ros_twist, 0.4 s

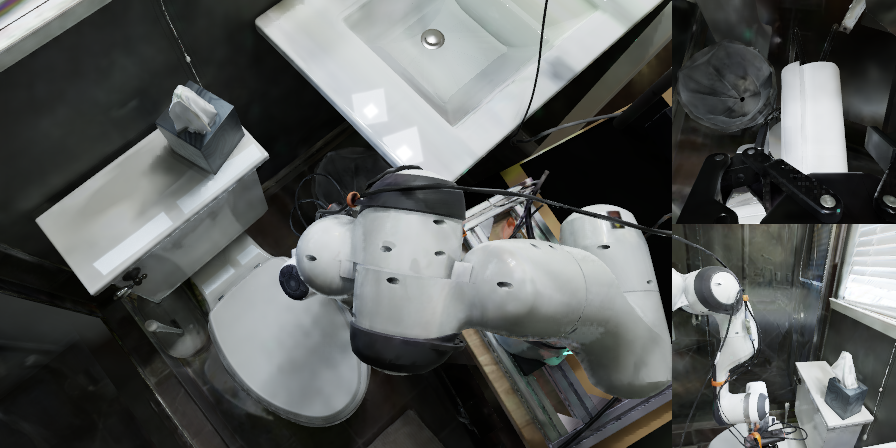R 178 -325 -146, -55 -17 -82, -32 95 2, 89. Camera 374 -91 1040, -13 -25 -96, -88 48 0

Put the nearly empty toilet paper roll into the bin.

twist: {linear: {x: -0.020, y: -0.006, z: -0.027}, angular: {x: 0.00, y: 0.00, z: 0.00}}
gripper: {position: 0.089}
